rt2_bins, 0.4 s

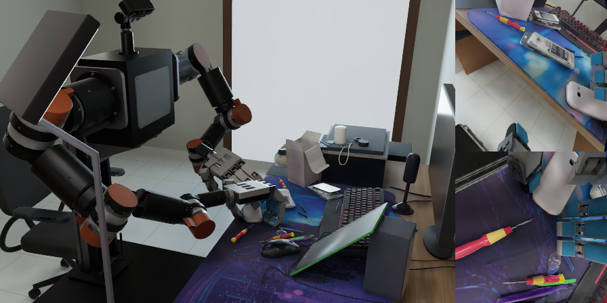R 461 -35 14, 9 0 -100, -95 -30 -9, 46, tips -99 -58 140, -110 -127 142, -76 -131 134, -50 -148 131. L 359 85 21, 33 37 -87, 94 -19 28, 141, tips -104 37 147, -155 202 128, -125 219 128, -92 230 129. Camera 847 -1352 754, -32 88 -34, 94 34 0

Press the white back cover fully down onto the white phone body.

0 128 128 128 128 128 128 174 128 128 128 128 128 128 128 128 128 128 128 128 130 129 129 128 128 128 5 128 128 128 128 128 128 128 128 128 128 128 128
